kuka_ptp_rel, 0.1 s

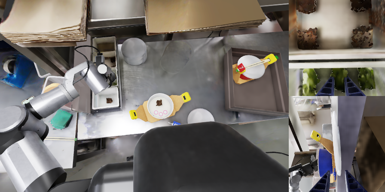R joints 33 -54 42 -68 -27 -85 3, 99 -325 47, 92 38 -7, -6 -2 -100, 24. L joints -68 59 -67 -96 55 65 28, 501 204 80, 46 0 -89, 1 -100 0, 16. Camera 136 33 819, 30 -3 -95, -11 -99 0

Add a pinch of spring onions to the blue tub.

R: PTP_REL {A1 -0.09, A2 0.01, A3 -0.01, A4 0.10, A5 0.01, A6 -0.10, A7 0.04}
R: GRIP(22.9)
L: PTP_REL {A1 -0.44, A2 0.85, A3 0.45, A4 -1.34, A5 0.68, A6 0.93, A7 -0.15}
L: GRIP(15.1)
